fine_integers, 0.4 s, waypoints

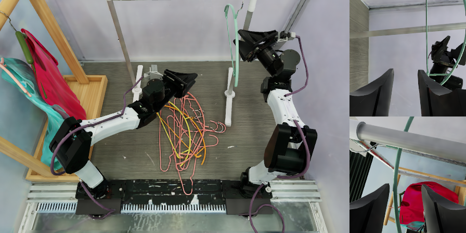R 439 -241 431, 80 54 25, 26 7 -96, 49. L 360 -78 306, 80 -59 -5, -2 -10 99, 36. Camera -169 -21 941, 49 1 -87, 0 -100 -1
43887,-24141,43064,-12382,5863,-9053,4875,35999,-7840,30552,15287,6849,7880,3607

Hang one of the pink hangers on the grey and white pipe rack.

36987,-31452,39097,-16032,5528,-10774,4976,33087,-6572,25186,19897,4685,9869,3554
